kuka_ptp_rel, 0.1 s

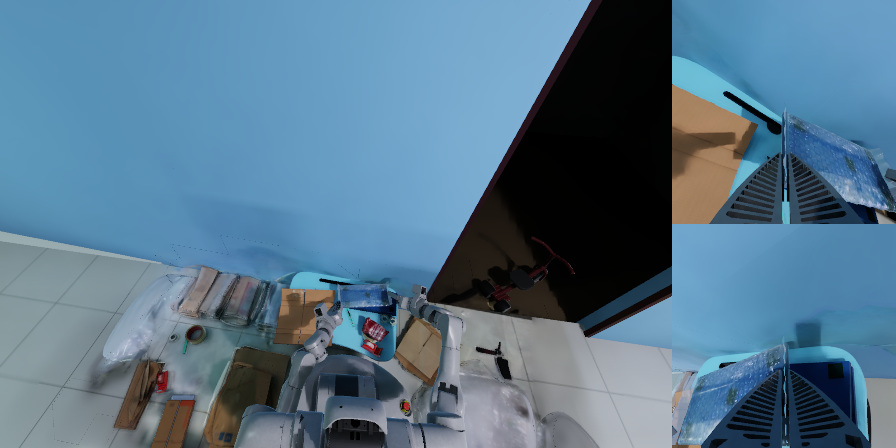R joints -36 -18 11 -89 38 -70 16, 640 -212 118, 62 49 -61, 10 -82 -57, 4. L joints 65 4 14 -117 -48 33 29, 566 49 116, 82 -24 -52, 9 -84 54, 4. Camera -50 47 1408, 66 3 -75, 6 -100 2

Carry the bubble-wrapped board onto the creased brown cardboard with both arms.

R: PTP_REL {A1 -0.67, A2 0.07, A3 -0.62, A4 -1.20, A5 3.68, A6 0.00, A7 -4.16}
R: GRIP(0.0)
L: PTP_REL {A1 0.47, A2 0.68, A3 -0.84, A4 -0.56, A5 -0.48, A6 0.43, A7 -0.32}
L: GRIP(0.0)
